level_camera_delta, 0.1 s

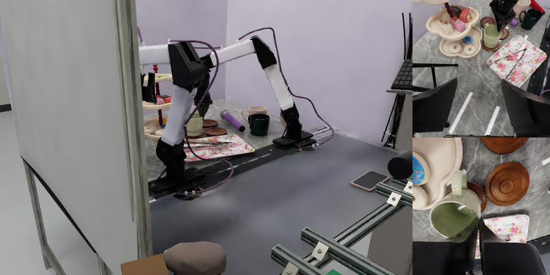R -21 483 1510, -6 93 37, 99 0 15, 5. L -228 333 1264, 37 35 86, 92 0 -39, 85. Camera 583, 0 36 93, 100 0 0

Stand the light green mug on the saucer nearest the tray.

R501502499500500500495 L500500500500500500501
